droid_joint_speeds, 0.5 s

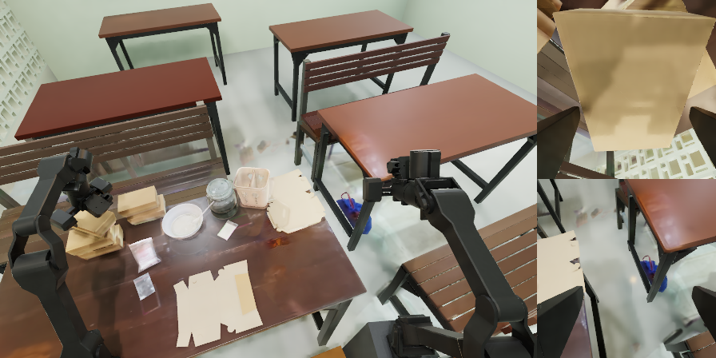R joints -1 70 74 -44 0 0, 354 -407 275, 76 -1 -65, -2 -100 -1, 86. L joints 9 121 118 -82 -19 124, 412 528 160, 4 35 -94, -92 38 10, 86. Camera -111 -55 854, 67 -2 -75, -6 -100 -3

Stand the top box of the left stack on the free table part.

[0.00, 0.00, 0.00, 0.00, 0.00, 0.00, 0.00, 0.01, -0.04, -0.16, 0.12, 0.00, 0.01, 0.00]
